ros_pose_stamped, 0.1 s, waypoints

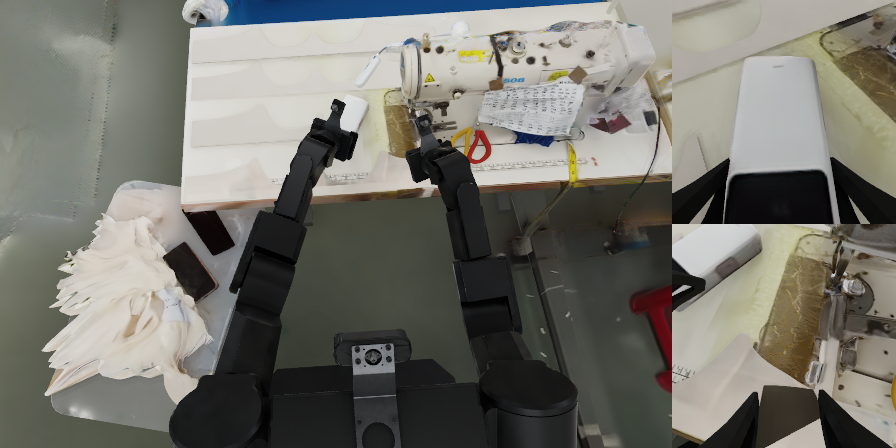R 591 -167 66, 64 23 -73, 33 -94 0, 41. L 694 2 25, 70 -38 -61, -48 -88 0, 66. Camera 8 39 1108, 37 -1 -93, -6 -100 -2
right_pose: {position: {x: 0.5910, y: -0.1673, z: 0.0659}, orientation: {x: -0.918, y: -0.157, z: -0.359, w: 0.063}}
right_gripper: {position: 0.0406}
left_pose: {position: {x: 0.6936, y: 0.0022, z: 0.0247}, orientation: {x: 0.868, y: -0.223, z: 0.430, w: 0.111}}
left_gripper: {position: 0.0664}

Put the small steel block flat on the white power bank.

right_pose: {position: {x: 0.5961, y: -0.1630, z: 0.0779}, orientation: {x: -0.912, y: -0.159, z: -0.371, w: 0.067}}
right_gripper: {position: 0.0211}
left_pose: {position: {x: 0.6911, y: -0.0144, z: 0.0208}, orientation: {x: 0.866, y: -0.232, z: 0.427, w: 0.115}}
left_gripper: {position: 0.0472}
